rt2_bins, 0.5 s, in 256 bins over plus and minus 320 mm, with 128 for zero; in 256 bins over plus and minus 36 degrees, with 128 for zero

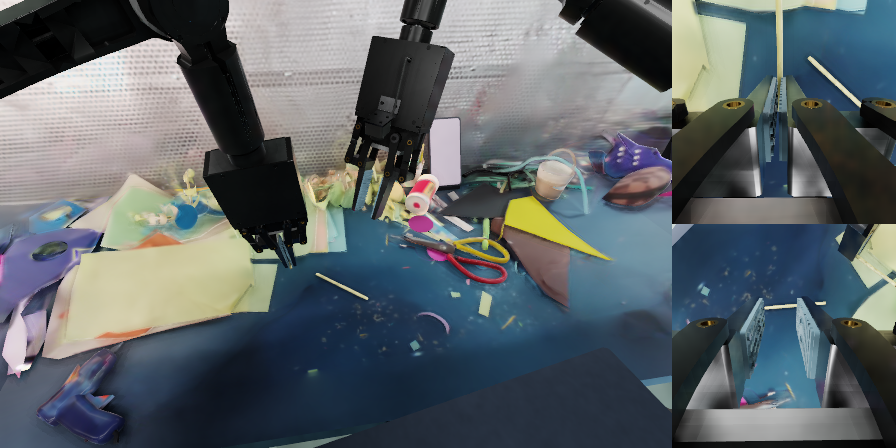R 437 -164 180, -23 29 -93, 79 61 -1, 23. L 447 -40 96, 17 -14 -98, -14 -98 12, 2. Base. Head -16 42. Camera 104 -15 466, 71 -21 -67, -28 -96 0

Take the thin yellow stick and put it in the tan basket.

0 128 128 128 128 128 128 181 108 111 134 138 91 5 255 128 128 128 128 128
